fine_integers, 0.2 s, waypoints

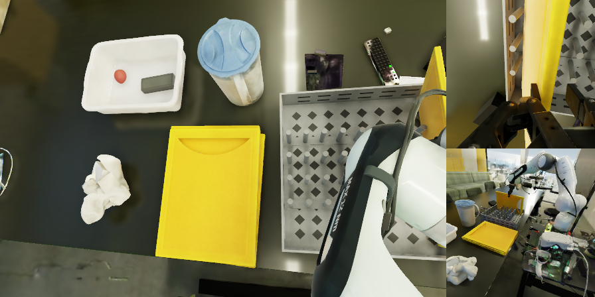R 622 -472 281, 24 -18 -95, -5 98 -20, 36. Camera 453 -195 906, 25 24 -94, 6 -97 -24
62237,-47165,28118,-1040,28863,-2844,3573

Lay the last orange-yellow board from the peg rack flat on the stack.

63494,-48222,27721,-945,28665,-3228,0
